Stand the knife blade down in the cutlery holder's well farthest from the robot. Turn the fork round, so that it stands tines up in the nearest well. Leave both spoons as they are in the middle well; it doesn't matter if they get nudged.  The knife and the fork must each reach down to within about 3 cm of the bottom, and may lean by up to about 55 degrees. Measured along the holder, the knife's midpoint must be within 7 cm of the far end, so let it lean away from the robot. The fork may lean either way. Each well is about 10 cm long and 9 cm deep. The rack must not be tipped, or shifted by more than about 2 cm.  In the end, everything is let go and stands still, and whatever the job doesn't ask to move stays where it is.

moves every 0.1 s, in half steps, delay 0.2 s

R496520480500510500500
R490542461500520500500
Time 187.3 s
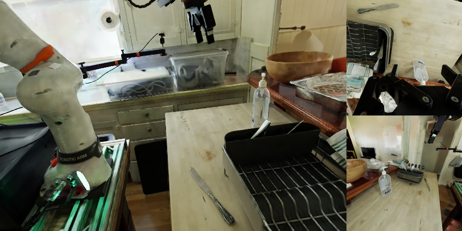C525 R527520419521598502477503597085e398449380

R485572431501536498493
R480590408501546496493
R473602391500554494490
R468608382498558494495
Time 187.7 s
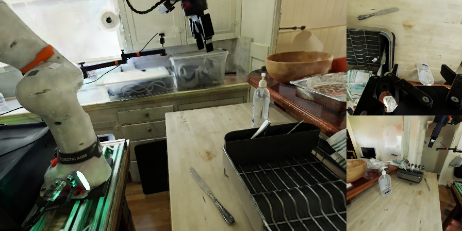C525 R526529413520598501489501599078e398449381

R465608381498560492491
R465608381498560492495
R465608381498560492492
R466608383498560492495
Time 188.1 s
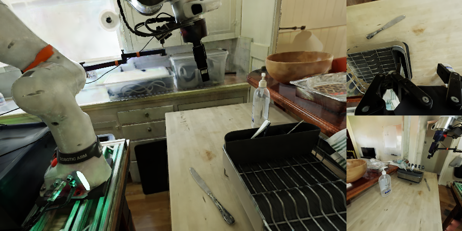C525 R522547396519598495519501598068e396450383

R469608384496560495492
R471610385496560495495
R475616391497558497492
R478620394497556497500
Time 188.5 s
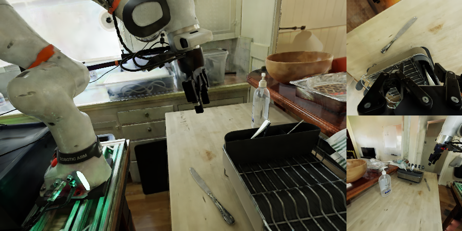C525 R517564378518598490548500588058e399449386

R485630404498552499494
R493638414499548498500
R502650432502540499495
R509660449504534499500
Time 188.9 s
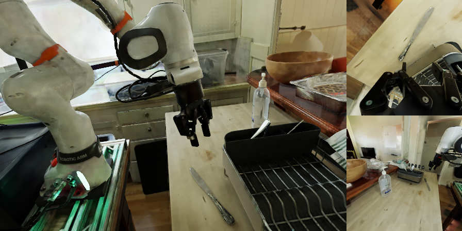C525 R513582362516597483570501572051e413448386

R520660471506524500500
R533658486508518498500e691562330
R542640493510514497500e666570344
R542630495508510498500e649574364
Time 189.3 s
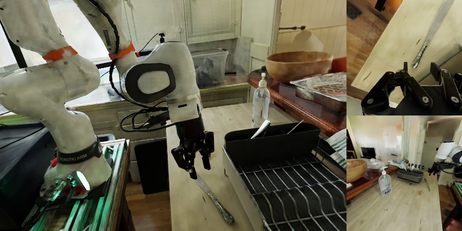C525 R511601355513597479578503563048e435449377

R536602495508508498500e613564398
R528570496508506498500
R525536499504504499500
R521510500
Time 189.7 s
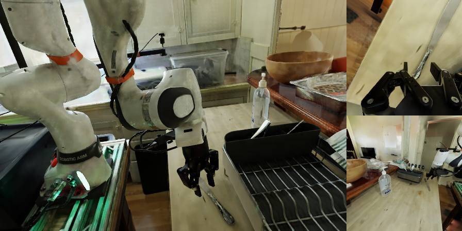C525 R513615355512598482580501560048e449455363

R518498499
R514496498
R510498497
R503498497
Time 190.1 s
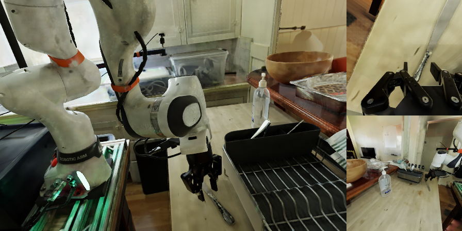C525 R516617355513598482581500559048e453458360

hold
hold
hold
hold
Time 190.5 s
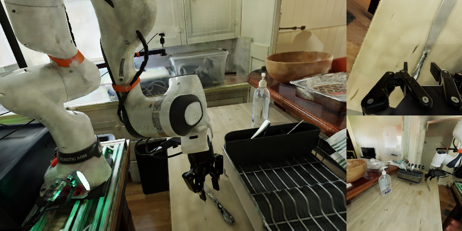C525 R516617355513597482581500559048e454458360

hold
R502512501
R505526503
R507534502
R507540502
R507536502
R505530503
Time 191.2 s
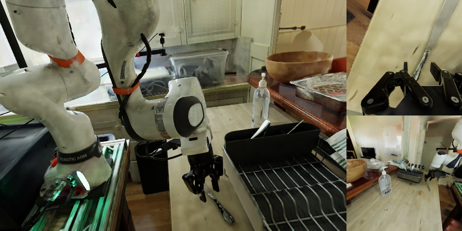C525 R516619355514597481580500559048e456460359

R504522501
R504516501
R502512499502502501500
R502510499
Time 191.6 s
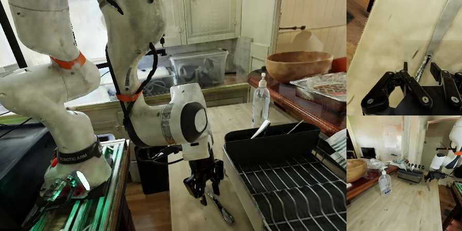C525 R517623355513597482581500559048e459462357

R498508501507506504500
R496506501512510505500
R492506502519516509494
R489504504527518513494
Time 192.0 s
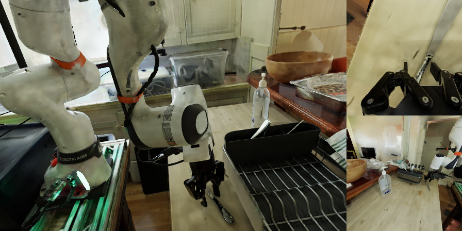C525 R517623355512598482582500557048e459463356

R480504504534520515492
R475502508536522516500
R473500506538524515493
R470500505536522516500
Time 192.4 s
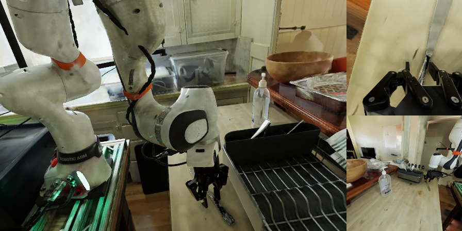C525 R516624354503600495589499545038e456463351

R473498506532520515495
R476500510529516512500
R482500510524512509500
R486500510521510506500
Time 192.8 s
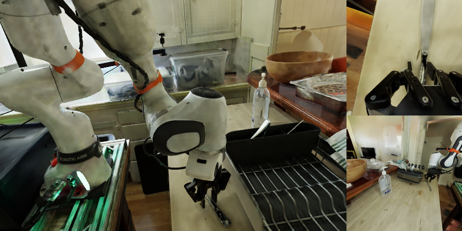C525 R513623354497600509594500535032e452464344

R492498509514506506500
R496498507511502503500
R498498507509500501500
R500498506507500502500
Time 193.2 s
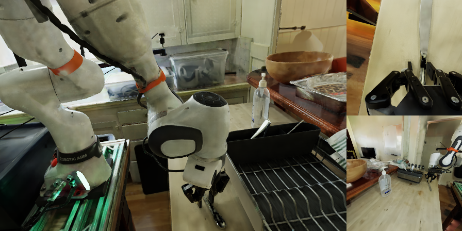C525 R512623354495599513595500531032e450465341

R500496506507500502500
R501496504
hold
hold
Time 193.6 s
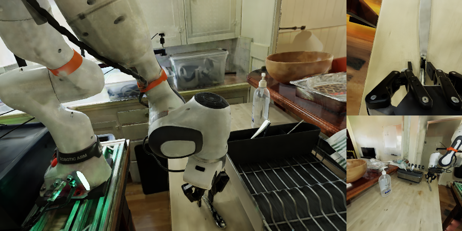C525 R512623355494599516595500531032e449465340

hold
hold
hold
hold
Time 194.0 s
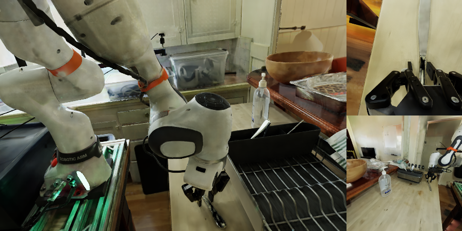C525 R512623355494598517595500532032e449465339

hold
R499500498498500501467
R499500498498500501467
R499500498498500501471
R498500499500500500480
R498500501500500500487
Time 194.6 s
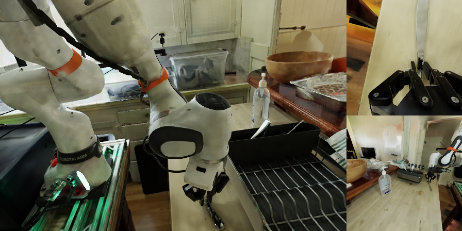C525 R512623355494598517595500532013e449466339

R498500501500500500488
R498500501500500500488
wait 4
R498470501
R498440501
R497392497
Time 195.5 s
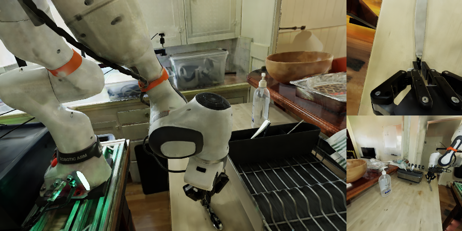C525 R512623355494598517595500531012e447464340

R494366487494498500490
R481388481490498501490e434416633
R470382476486496502490e435418671
R466396483487496506490
